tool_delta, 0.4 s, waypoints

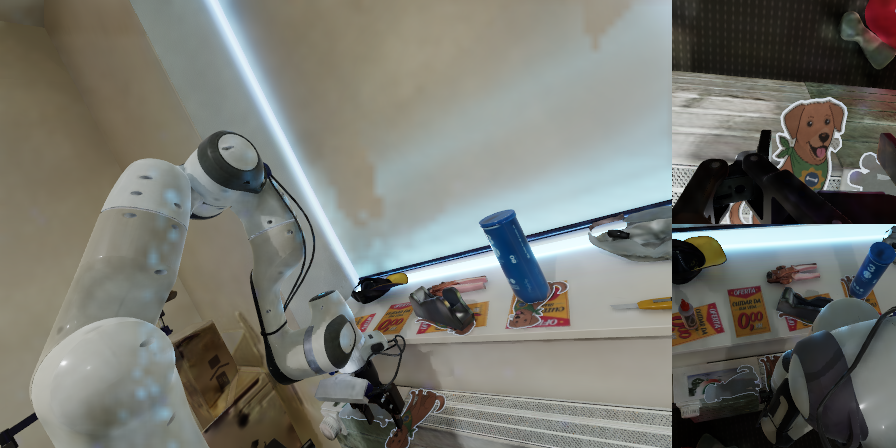R -122 503 631, -2 100 0, -80 -1 59, 78. Camera 400, -2 4 100, 89 45 0

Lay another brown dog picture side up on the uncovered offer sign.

R494497551502498505499
